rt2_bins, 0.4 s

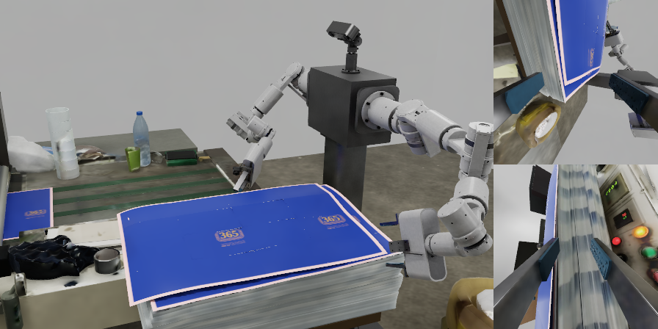R 451 36 210, 66 62 -42, -9 -49 -86, 44. L 241 639 277, 0 -89 -46, -4 -46 89, 94. Camera 985 1615 924, -32 -88 -34, -94 34 0

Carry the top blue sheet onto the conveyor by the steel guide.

0 133 132 155 146 112 126 135 128 128 128 128 128 128 0
